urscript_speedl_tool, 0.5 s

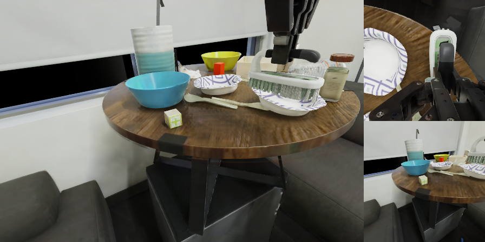R 148 45 277, -2 100 0, -73 -1 -69, 17. Camera 187, -3 47 88, 100 6 0

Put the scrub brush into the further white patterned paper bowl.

speedl(in_tool([0.000, 0.001, 0.002, 0.00, 0.01, 0.00]), a=5)
rq_move(255)
